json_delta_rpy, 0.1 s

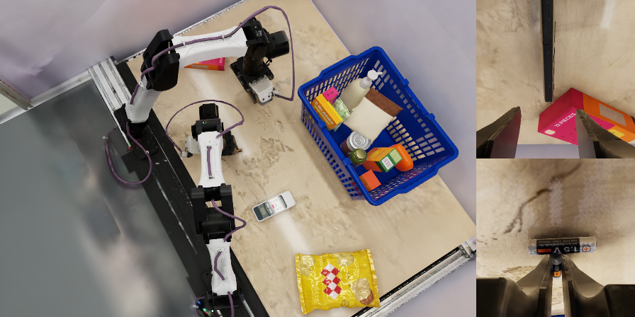R 249 82 12, 15 -6 -99, 44 90 1, 9. L 401 264 107, -1 1 -100, -100 0 1, 44. Camera 104 -206 1184, 12 21 -97, 86 -51 -1

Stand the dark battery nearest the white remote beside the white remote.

{"right": {"position": {"x": 0.3, "y": -0.1, "z": 2.6}, "rotation": {"roll": -0.2, "pitch": 0.1, "yaw": 0.0}, "grip": 0.00}, "left": {"position": {"x": 0.3, "y": -0.2, "z": 0.0}, "grip": 0.51}}
